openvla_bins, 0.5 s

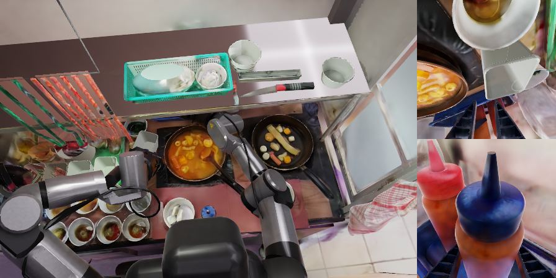R -113 -160 1187, -62 -43 65, 72 -63 28, 57. L -208 47 1048, -3 -15 99, -93 -35 -8, 20. Camera 1089, -2 -41 -91

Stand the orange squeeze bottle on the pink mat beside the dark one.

143 130 82 139 114 126 118 128 128 128 128 128 128 53
